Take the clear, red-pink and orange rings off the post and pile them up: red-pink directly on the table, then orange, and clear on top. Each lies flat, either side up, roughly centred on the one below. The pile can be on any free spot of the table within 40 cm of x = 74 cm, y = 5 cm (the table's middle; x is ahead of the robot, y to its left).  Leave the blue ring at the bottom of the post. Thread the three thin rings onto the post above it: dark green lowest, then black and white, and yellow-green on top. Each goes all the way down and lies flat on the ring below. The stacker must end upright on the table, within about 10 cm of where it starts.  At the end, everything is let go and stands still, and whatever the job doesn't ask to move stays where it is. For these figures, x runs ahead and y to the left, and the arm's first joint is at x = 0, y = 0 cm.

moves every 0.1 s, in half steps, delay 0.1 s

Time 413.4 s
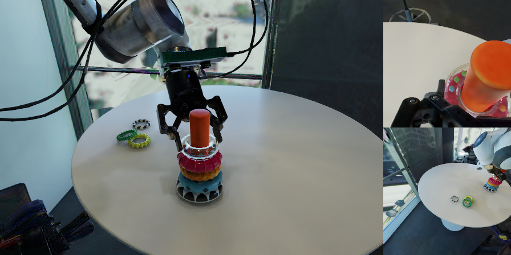C529 R503576364526565428406501467083e424459340

R494364499
R490362500497502506490
R484362511497502508490
R482366523499502508490
R467404569498502510490
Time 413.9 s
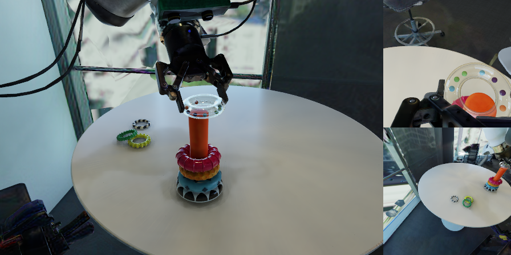C529 R505549363528564428406504466083e416453333

R454442610498502510490
R449520629498502510490
R452586632496502511490
R464642613494506509490
R475672597492508509490
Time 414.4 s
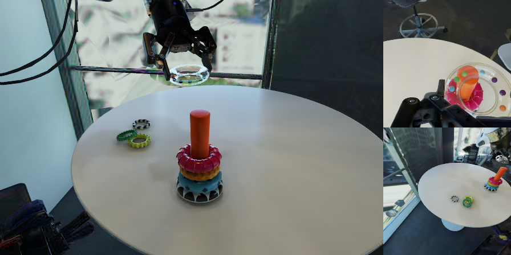C529 R496549381530565430407504464083e416456338

R483682586495508507490
R486682581499508508490
R487676575499508506490
R488668569499508506490
R488658559499506504490
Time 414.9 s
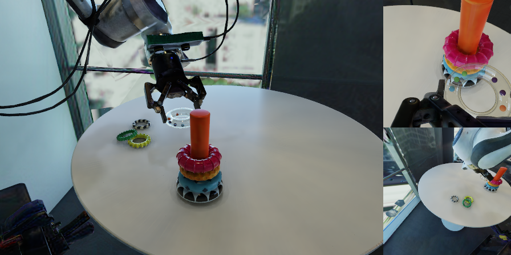C529 R493577390528564428407501464083e424468352

R491650551499506504490
R495624538499506504490
R499600528499506504490
R502564523
R505536519
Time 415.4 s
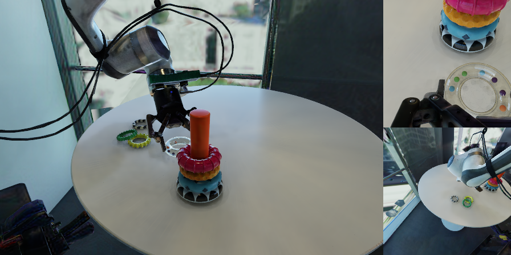C529 R491601395527564428406500466083e429481361

R503520517
R503512515
R500514512
R498514510
R497514508
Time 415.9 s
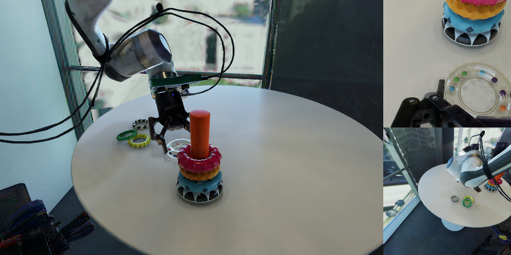C529 R492602397527565429406501466083e430484362

R495512505
R496506501
hold
R498494500
R498492498
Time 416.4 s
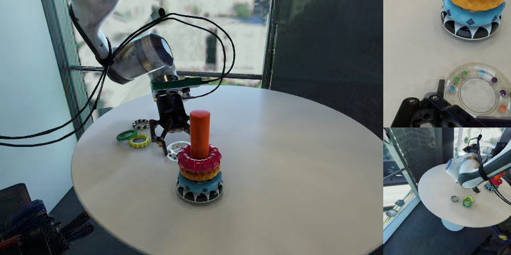C529 R492604398525564427405500468083e430486363

R500494498
R501496496
R499496496
R498498498
hold
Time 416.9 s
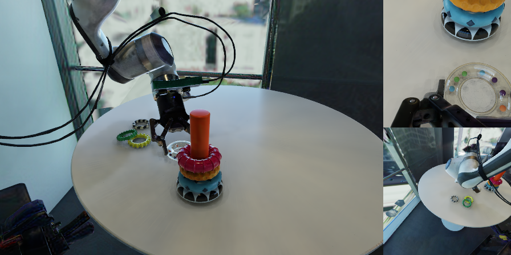C529 R492603398525564427405499468083e430486364

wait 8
R498504498
R498510498
R498510498500500500514
R500510500500500498505
R500508500500500498505
R502508502
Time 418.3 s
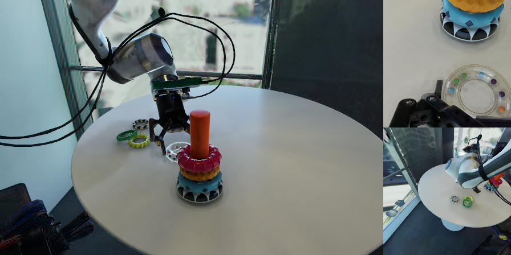C529 R491604397524564427406499467088e430486364

R497486518
R492466533
R505428509481506493500
R518396481462512487500
R533388449448516485500
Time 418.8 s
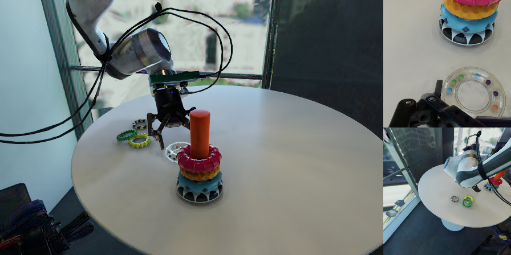C529 R490597397525560424405499468088e429486364

R547398431442516484500
R552428436448512485500
R551452444454510486500
R540480470470504488500
R528494493481500493500
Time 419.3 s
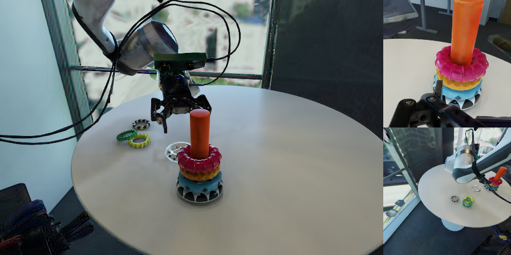C529 R496578383519531407402498479088e427490367

R519500507489498494500
R516500513493498495500
R516500515493496495500
R518502513494496497500
R515506509494498497500
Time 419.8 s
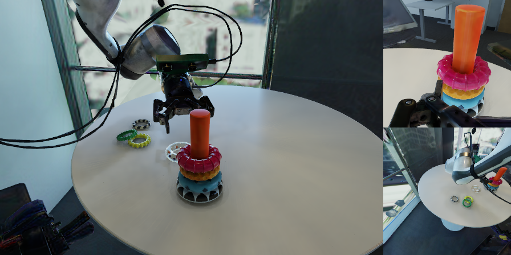C529 R497577383520528406402499479088e428493369

R511506506
R508504503
R504500503
hold
R498496500
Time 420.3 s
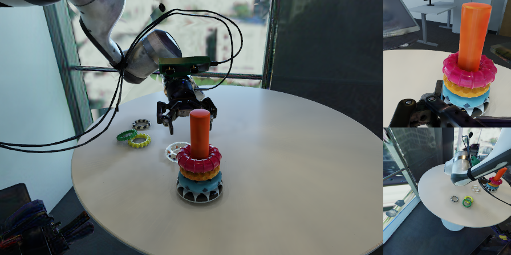C529 R498579384521525405402500479088e428496370

R498496498
R496498497
R496498497
R496498497
R496498497
R496498497
R496498497
R496498497
R497498495
R497498495
R497498495
R498498498
hold
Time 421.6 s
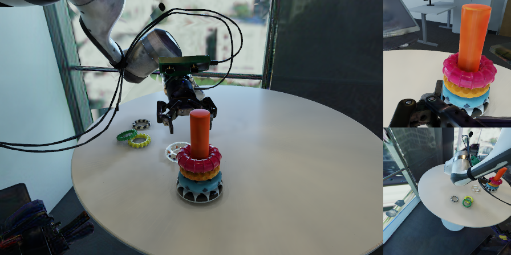C529 R498578384521525405402500479088e428496370

hold
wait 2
R500504500
R500504500
R504516476
R510526453
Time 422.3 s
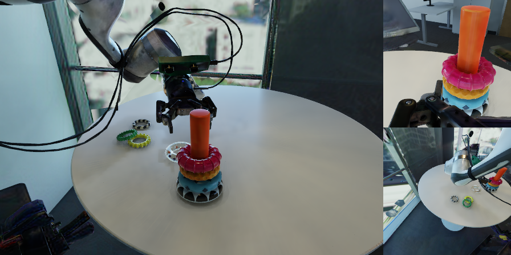C529 R498578384521525405402499479088e428495369

R516534432
R521536418
R521526418
R520514424
R513504449503498494500
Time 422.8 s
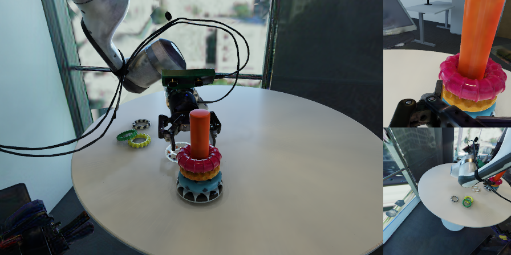C529 R500584371519525405402497480088e430492366

R509500473505498495500
R506498491503496494500
R506498499503496494500
R508500501503496494500
R508502501501498494500
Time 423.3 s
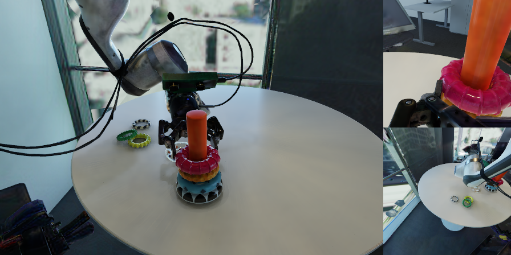C529 R501584367519526405402498480088e431488364

R508500501
R506500503
R504500503500498498460
R501500504500500500460
R502500502500500500461
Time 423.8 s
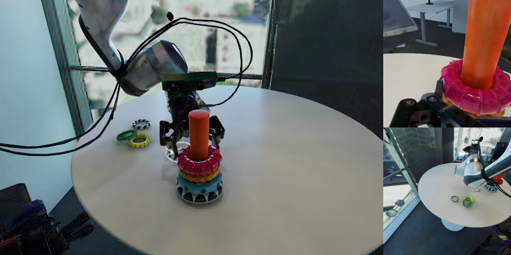C529 R502584367520526406402500479087e431487364

R500500502500500500461
R500470502500500500462
R500440502
R498402502
R494372499
R492356497
R493352495499500506490
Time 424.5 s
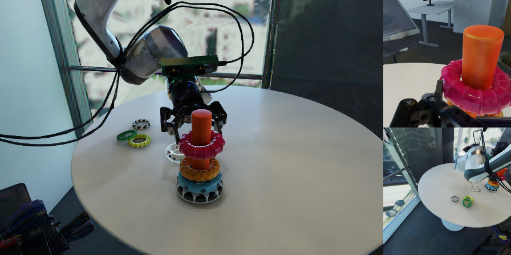C529 R503570368521526406402503479087e428481361

R491356492497500506490
R491358492497500508490
R477358492497498508490
R465358492497498506490
R421396490499496506490
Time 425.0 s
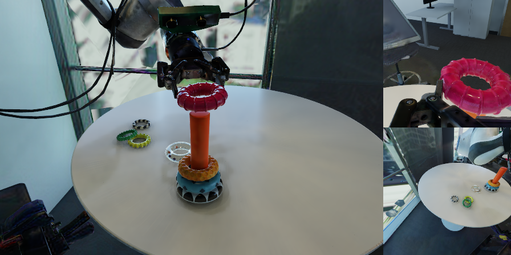C529 R502544368521527406402503479087e422469353

R380436489501492506490
R364516488503490509490
R362582486505490509490
R383634485507492507490
R405660483507492505490
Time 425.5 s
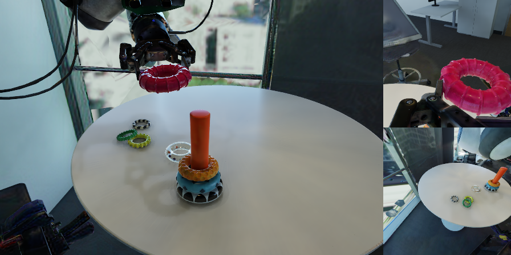C529 R481545368527530409404501471087e414460348

R426666485507494505490
R437666489507496505490
R448664497505500505490
R457662503506502503490
R468652507
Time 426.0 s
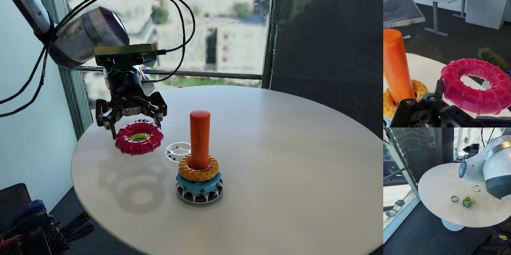C529 R470576365533535412406501465087e414464352

R476646510
R484620511500506502490
R491596515500506502490
R498560520
R502532523
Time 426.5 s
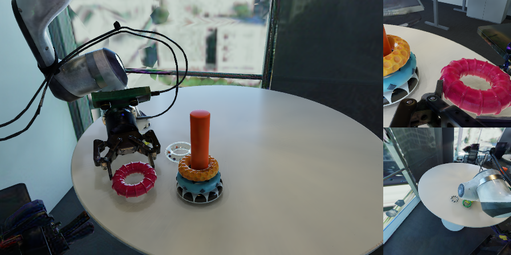C529 R466597363533536413406500465087e417472360

R504514523
R504508521
R503506519
R501506516
R500508512
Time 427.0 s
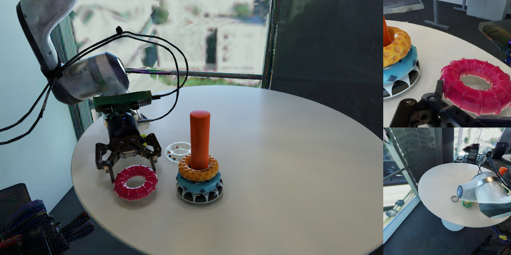C529 R467598365533537413406501465087e418475362

R499506508
hold
hold
R500496498
R500494498
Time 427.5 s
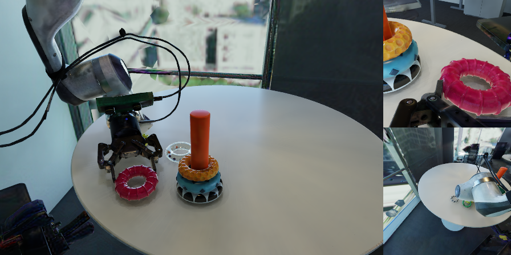C529 R467599366531536412405501467087e419477363

R500494498
R500494498
R500496498
hold
hold
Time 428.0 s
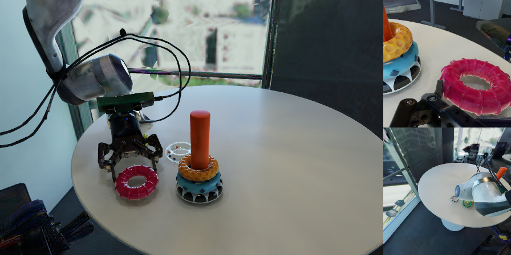C529 R467599366531536412406500467087e419477363

hold
hold
hold
hold
hold
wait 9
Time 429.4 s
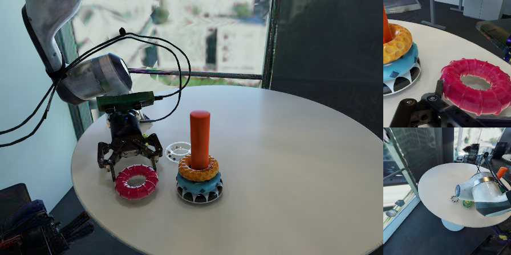C529 R467598366531536412406500467087e419476363

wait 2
R500508502
R500514502
R500524502
R500532502
R502532502500500500514
R502530502
R504524503
R503522505
